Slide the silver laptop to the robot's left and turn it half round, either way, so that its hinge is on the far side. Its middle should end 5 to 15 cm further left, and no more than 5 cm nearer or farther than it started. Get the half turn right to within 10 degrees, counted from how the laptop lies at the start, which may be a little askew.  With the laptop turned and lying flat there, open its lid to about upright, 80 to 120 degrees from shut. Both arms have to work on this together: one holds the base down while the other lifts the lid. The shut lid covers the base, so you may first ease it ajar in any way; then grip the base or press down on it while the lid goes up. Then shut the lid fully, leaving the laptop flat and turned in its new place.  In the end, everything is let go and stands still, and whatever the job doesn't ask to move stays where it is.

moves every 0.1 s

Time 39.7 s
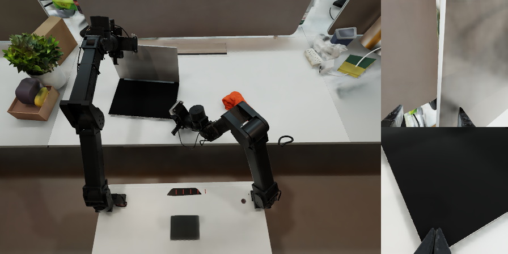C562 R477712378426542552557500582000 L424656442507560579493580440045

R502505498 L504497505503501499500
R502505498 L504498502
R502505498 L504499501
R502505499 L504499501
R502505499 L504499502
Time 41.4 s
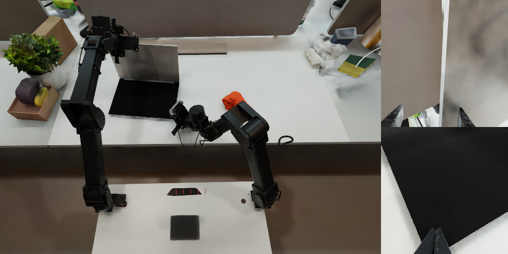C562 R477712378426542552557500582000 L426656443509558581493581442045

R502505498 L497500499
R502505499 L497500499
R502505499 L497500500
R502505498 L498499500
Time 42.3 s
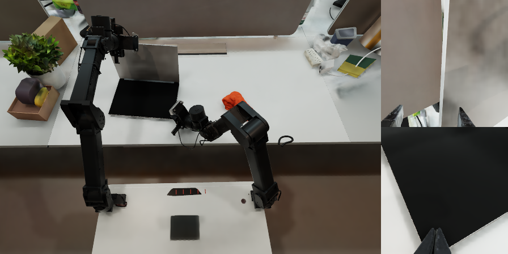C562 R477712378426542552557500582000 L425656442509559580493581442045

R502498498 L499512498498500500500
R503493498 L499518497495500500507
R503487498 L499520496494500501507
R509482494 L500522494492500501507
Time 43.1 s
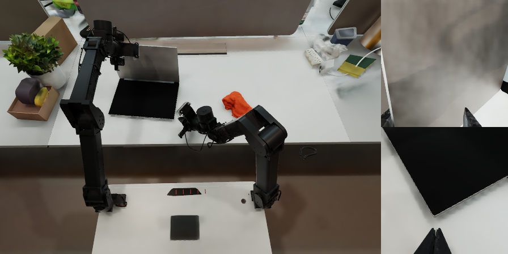C562 R487706371429547552560501580001 L424664435507571570492570429055

R515474487503501502510 L502512446483501502500
R514475488503504502527 L502518440483501502500
R515476489502507501521 L504524439484501502500
R515477490501509501538 L506530439485502501500
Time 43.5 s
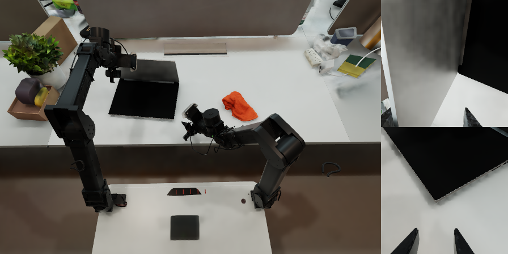C562 R493700366433548557565500576034 L423667415504581559492559420055

R514477491501510501528 L507535441485502500500
R513480492501509501538 L506537446485502500500
R511482494501509501525 L506536452486502500500
R507486496501507501522 L507539457486502501500
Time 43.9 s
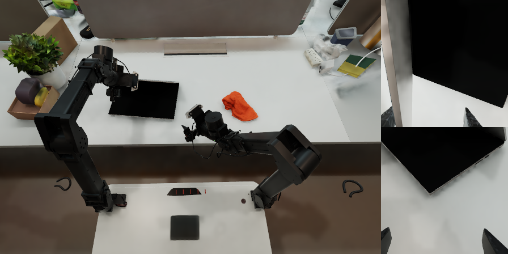C562 R498695362440549563572500569076 L425676398504588547491548413055

R504488498502505502511 L507541460486501501500
R502490500502502502506 L507544464487501501500
R500490502502501502500 L506545468487501500500
R498491502502500503500 L507543474488501500500
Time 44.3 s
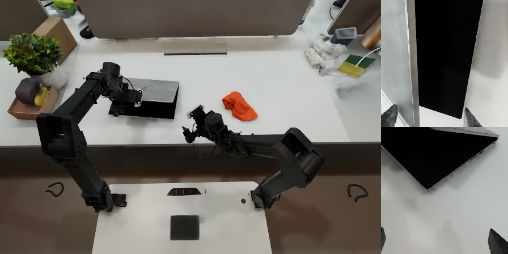C562 R500695361443550565575500566087 L426693384502595532490533406055

R498490503503500503500 L507542479489501500500
R497489503503500503500 L507539484489501500500
R497489503503500503500 L506536487490501500500
R498491502503500502500 L506530490492501500500
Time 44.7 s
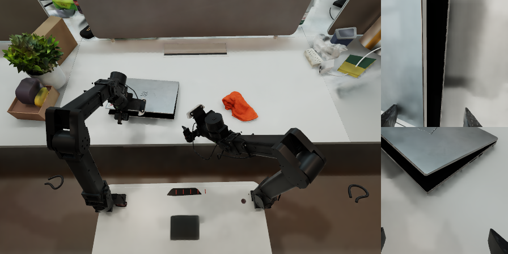C562 R500693361443549566575500566087 L428705380502597522490522403055

R498494502 L506527491493501500500
R499496501 L505524493495501500500
L503523494496500500500
L502519495496500500500
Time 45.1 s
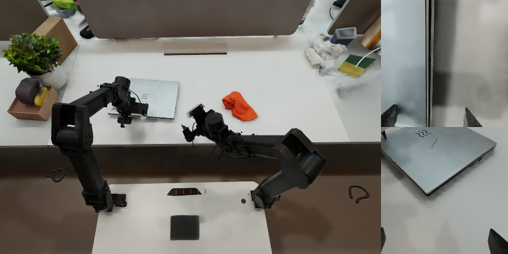C562 R499692362442547567576500566087 L429712379502598519490519402055

L502515495497501500500
L502511495497501500500
L502511493496501500500
L501510492496501500500
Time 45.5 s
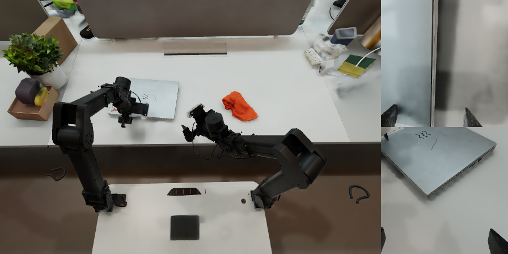C562 R499692362442547567576500565087 L429713380502598520490520403055

L501510492496501500500
L501510492496501500500
L501510492496501500500
L501510492496501500500
L501510492496501500500
L501501492496501500500
L500493492496501500500
L498480492496501500500
L497468497
L489461499499501499508
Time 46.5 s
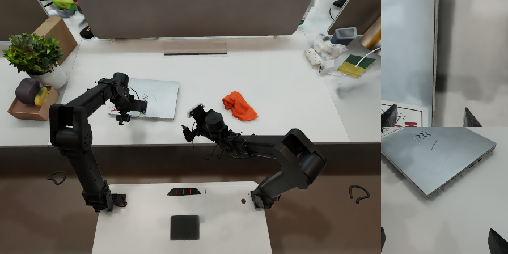C562 R499692362442547567576500565087 L428705379502598517490517402057

L480462496499501499508
L470463494498501500521
L465462495498501500517
L470471495498501500517
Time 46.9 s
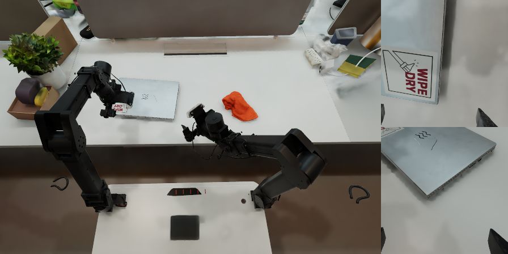C562 R499692362442547567576500565087 L416691378501599517491517402080

L477479494499502499510
L490489495499503499505
L498494497
L502498498
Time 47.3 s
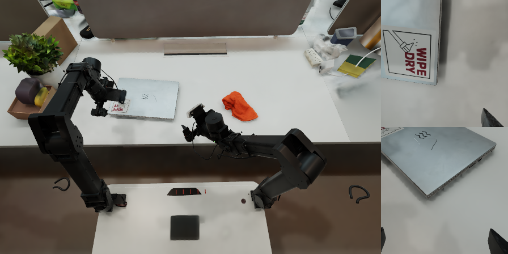C562 R499692362442547567576500565087 L411687377501599516490516402087

L502498498
L502498499
L503498499
L502499499
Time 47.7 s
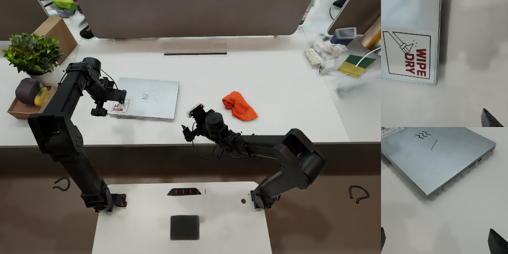C562 R499692362442547567576500565087 L412687377502599516489516402087

hold
hold
hold
hold
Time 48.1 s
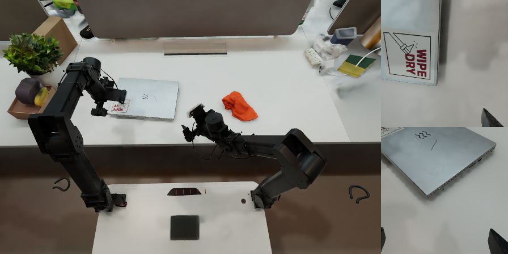C562 R499692362442547567576500565087 L412687377502599516489516402087

hold
hold
hold
hold
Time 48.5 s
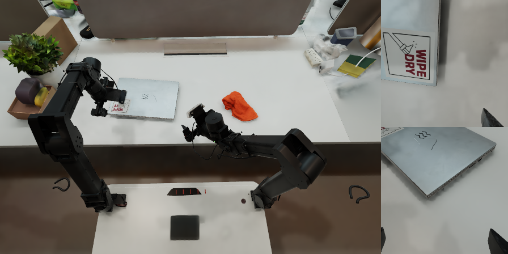C562 R499692362442547567576500565087 L412687377502599516489516402087

hold
hold
hold
hold
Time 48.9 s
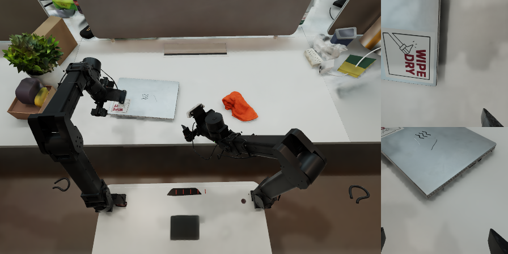C562 R499692362442547567576500565087 L412687377502599516489516402087

done
